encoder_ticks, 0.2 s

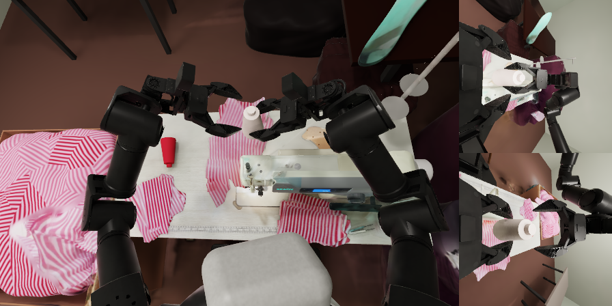R joints -52 -25 33 -103 -12 55 73, 502 27 347, 4 82 -57, 100 -5 -1, 62. L joints -55 35 -27 -101 20 51 -79, 503 46 410, 1 -88 -48, -100 -1 0, 92. Camera 150 -9 1072, 34 13 -93, 3 -99 -13
1451,1766,2425,878,1916,2679,2876,62,1424,2445,1744,898,2279,2631,1148,92

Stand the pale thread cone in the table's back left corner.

1451,1766,2425,878,1916,2679,2876,21,1432,2425,1731,895,2273,2634,1166,92
